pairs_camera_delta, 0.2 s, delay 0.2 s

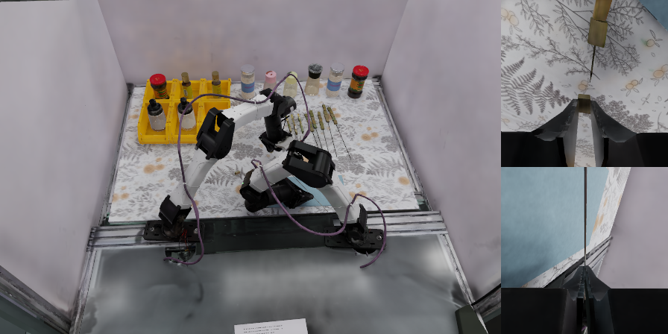R 205 99 1319, 75 -13 65, 35 -75 -56, 1. L 81 -66 1430, 17 72 67, -75 54 -38, 13. Camera 1155, 0 -61 -79

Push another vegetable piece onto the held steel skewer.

R: position x=+0 y=+0 z=+0 rotation rx=+0.1 ry=+0.0 rz=+0.0 grip=-1 | L: position x=-1 y=+7 z=+0 rotation rx=-2.0 ry=-0.2 rz=+0.7 grip=-3
